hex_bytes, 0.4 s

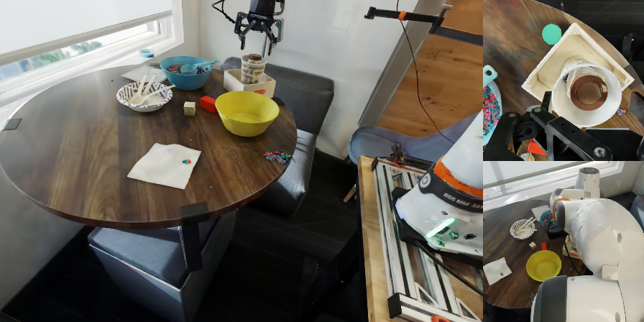R 73 234 808, 0 100 0, 95 0 -31, 88. Camera 371, 7 66 75, 99 -11 0

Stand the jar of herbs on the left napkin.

7F37F285580C7FE812740
